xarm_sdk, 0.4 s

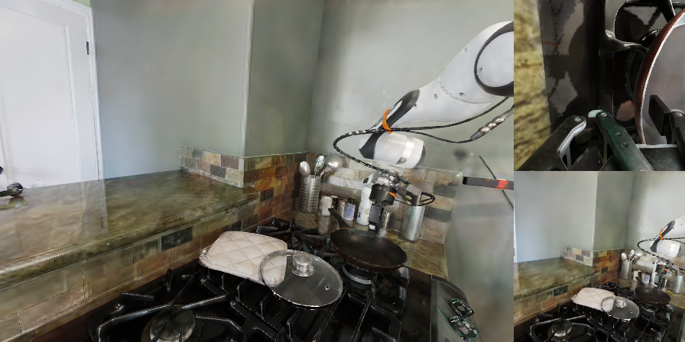R 391 -356 85, 0 47 -88, 1 88 47, 42. Camera 294 402 400, 60 -78 -19, -78 -62 7
arm.set_servo_cartesian([390.8, -355.6, 84.9, 152.1, -0.3, 179.3])
arm.set_gripper_position(400)

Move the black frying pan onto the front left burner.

arm.set_servo_cartesian([388.4, -346.6, 81.2, 152.2, 0.1, 179.3])
arm.set_gripper_position(1)
